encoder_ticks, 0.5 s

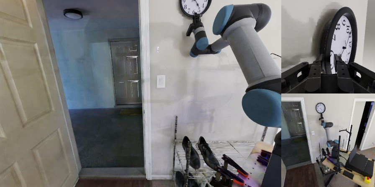R joints -219 -50 63 -249 -88 -88, 646 -337 858, 47 -33 82, -66 48 57, 21. Camera 77 637 519, 78 -56 -27, -59 -81 -4
-441,1485,2770,-784,1044,1050,21

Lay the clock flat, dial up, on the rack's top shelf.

-442,1434,2838,-802,1045,1050,0
